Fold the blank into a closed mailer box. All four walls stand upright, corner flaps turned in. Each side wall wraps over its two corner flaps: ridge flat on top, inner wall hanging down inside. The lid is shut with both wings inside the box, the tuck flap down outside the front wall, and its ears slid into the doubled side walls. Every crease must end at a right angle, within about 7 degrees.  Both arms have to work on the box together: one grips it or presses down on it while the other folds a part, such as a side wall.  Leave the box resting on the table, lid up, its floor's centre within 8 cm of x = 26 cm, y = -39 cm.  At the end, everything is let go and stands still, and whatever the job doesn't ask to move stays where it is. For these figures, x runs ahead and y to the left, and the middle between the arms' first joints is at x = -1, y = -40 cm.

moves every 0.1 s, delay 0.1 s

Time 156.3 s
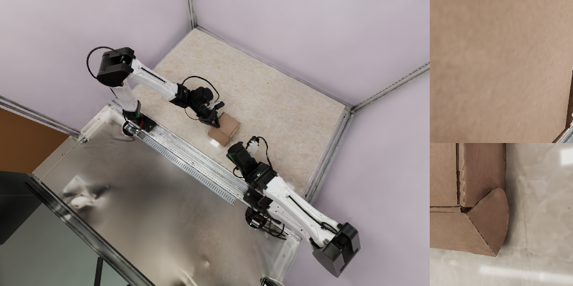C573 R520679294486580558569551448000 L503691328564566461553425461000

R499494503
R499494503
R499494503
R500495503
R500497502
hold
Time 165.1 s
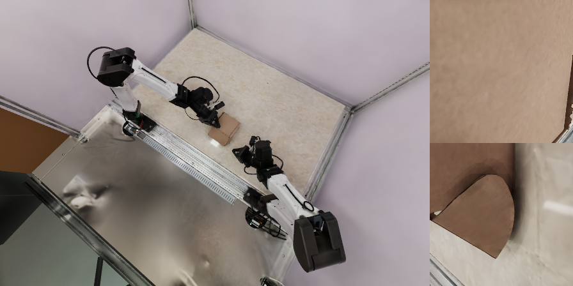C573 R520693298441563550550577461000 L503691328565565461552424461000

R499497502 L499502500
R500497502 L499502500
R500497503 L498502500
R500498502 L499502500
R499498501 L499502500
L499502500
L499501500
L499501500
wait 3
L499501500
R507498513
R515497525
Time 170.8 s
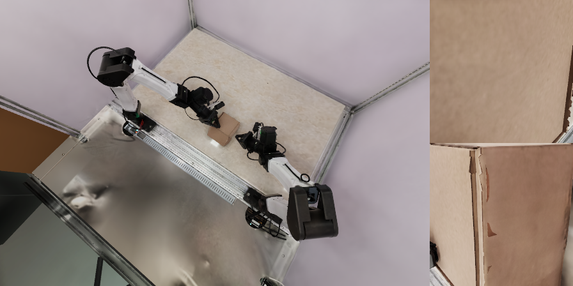C573 R524689315441558556548581466000 L503691328565565461552424461000

R493517461492497499500
R495512470494498499500
R497508478495500499500
R500509481495502498500
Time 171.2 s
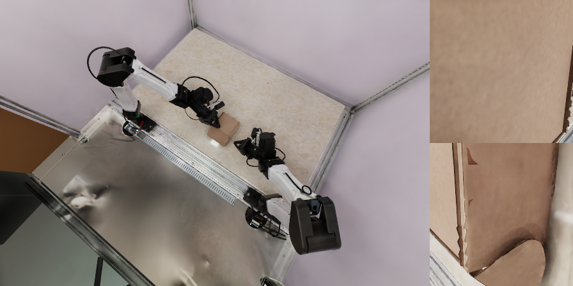C573 R522690307439559552550580467000 L503691328565565461552424461000

R500511480494502498500
R500512480494502498500
R501512482494502498500
R502512482494502498500
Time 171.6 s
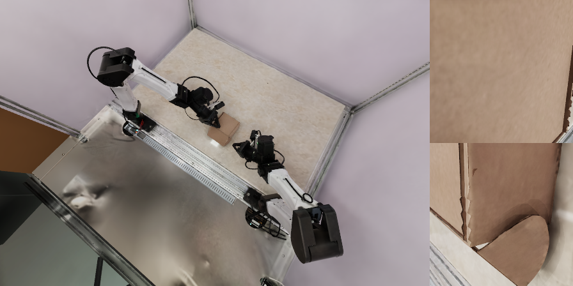C573 R520690304439559553550581468000 L503691328565565461552424461000

R502512483494502499500
R503511484494502499500
R503512487494502498500
R504512489494502498500
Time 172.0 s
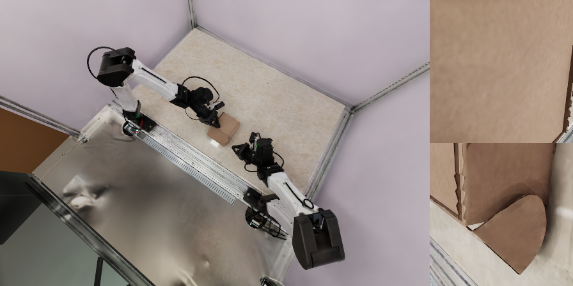C573 R519690301439559553549581468000 L503691328565565461552424461000

R505512490494502498500
R506512491494502498500
R505512491494501498500
R505512491494501498500
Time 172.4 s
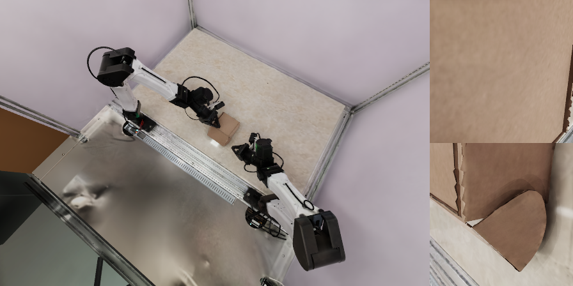C573 R519690301439559553549580467000 L503691328565565461552424461000

R505510492495501498500
R504507494497501499500
R502503497
hold
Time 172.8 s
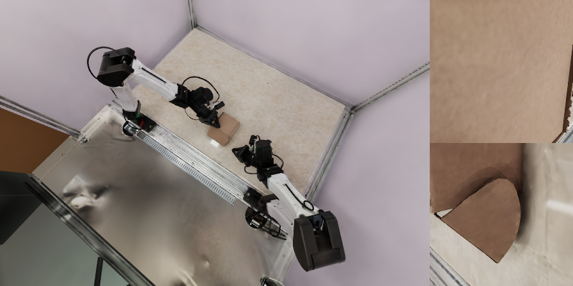C573 R519693298440562550550578463000 L503691328565565461552424461000

hold
R500499502
R500499502
R500499502
R500499502
R500499502
hold
R500499502
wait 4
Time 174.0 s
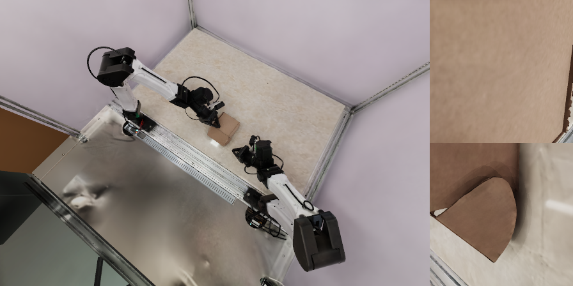C573 R519693298440563550550578463000 L503691328565565461552424461000

hold
hold
hold
R507499512
R513498525
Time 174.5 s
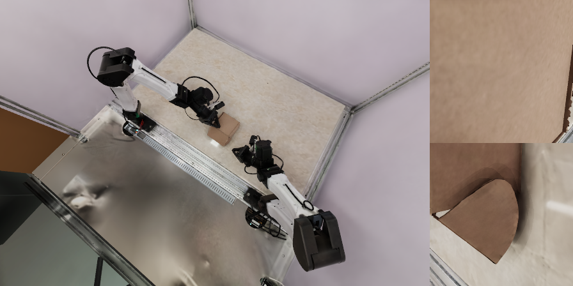C573 R520693299440562550550578463000 L503691328565565461552424461000

R518495536
R516488542503496500500
R505494541504494500500
R495505538503493500500
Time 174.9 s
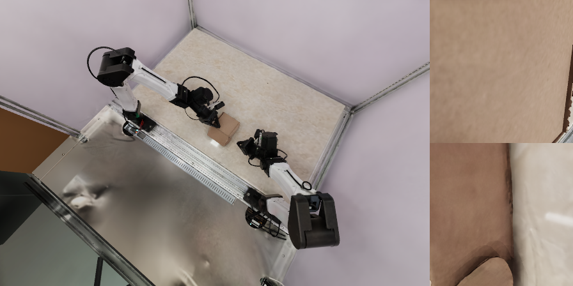C573 R527693310443564552548577459000 L503691328565565461552424461000

R489513529501494500500
R487508521503495501500
R485497516505496501500
R482491513506496501500
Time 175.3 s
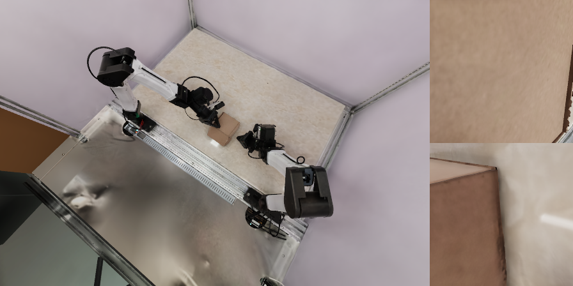C573 R527700317442566549549576457000 L503691328565565461552424461000

R482492512505497501500
R485494507504498501500
R488496502
R490495498
